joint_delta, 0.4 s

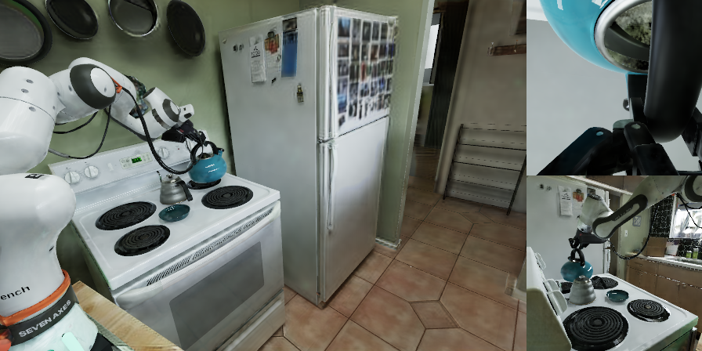R joints 38 46 -19 -74 -18 151 48, 817 320 235, 63 -9 -77, 12 99 -2, 29. Camera -77 -600 545, 78 51 -37, 52 -85 -8

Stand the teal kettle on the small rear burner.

R392625661695555512247472
